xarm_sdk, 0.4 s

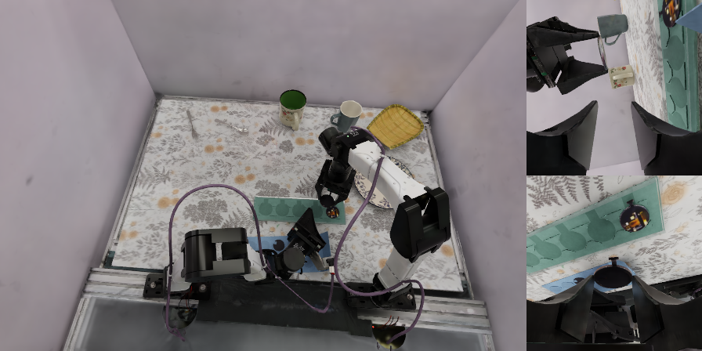R 270 -147 114, -2 -2 -100, -39 -92 3, 44. L 211 -84 101, 80 -59 -13, -5 16 -99, 41. Camera -100 44 937, 47 2 -88, 4 -100 0
right.set_servo_cartesian([269.5, -147.5, 113.7, 178.3, 0.3, -22.7])
right.set_gripper_position(406)
left.set_servo_cartesian([210.7, -84.2, 101.4, -97.8, 6.0, -127.2])
left.set_gripper_position(375)

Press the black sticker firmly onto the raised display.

right.set_servo_cartesian([272.8, -145.8, 132.5, 180.7, -0.7, -24.1])
right.set_gripper_position(345)
left.set_servo_cartesian([218.8, -100.1, 125.6, -92.6, 3.1, -127.4])
